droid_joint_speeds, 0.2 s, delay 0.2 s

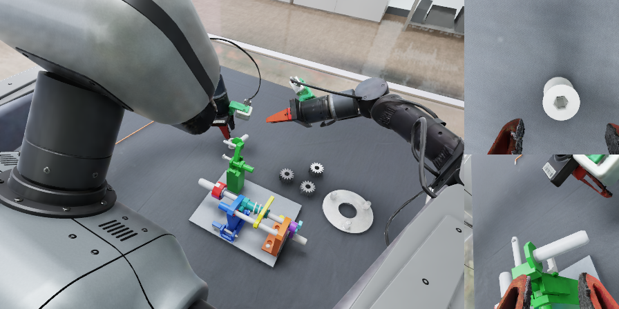R joints 33 155 -109 51 -57 -26, 512 -30 223, -19 85 -50, 70 -24 -67, 22. L joints -29 159 -108 4 68 26, 554 132 74, 6 -25 -97, -97 -24 0, 39. Camera 4 -197 696, 57 33 -76, 50 -87 0

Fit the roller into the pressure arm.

[0.00, 0.00, 0.00, 0.00, 0.00, 0.00, 0.75, 0.08, 0.07, -0.12, 0.04, -0.06, 0.04, 0.54]
